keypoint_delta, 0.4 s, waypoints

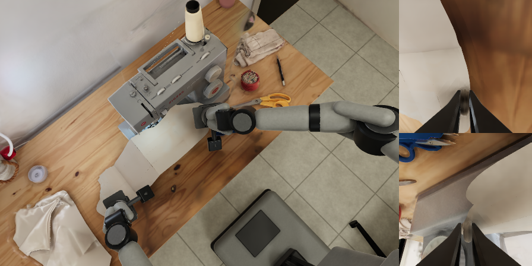R 24 840 317, -11 88 46, -98 -3 -18, 11. L -249 929 12, -10 99 9, 53 13 -84, 9. Camera 962, 0 96 28, 100 0 0

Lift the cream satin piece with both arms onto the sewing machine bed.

R512513509475505484497503489 L502512503504500516514502500
